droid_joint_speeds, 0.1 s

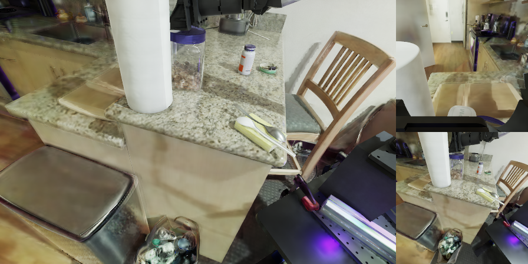R joints 34 126 100 16 -7 -1, 529 384 188, 74 65 -18, 66 -75 0, 50. Camera -31 614 328, 64 -39 -67, -47 -88 6

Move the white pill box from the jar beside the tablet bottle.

[0.00, 0.00, 0.00, 0.00, 0.00, 0.00, 0.50]
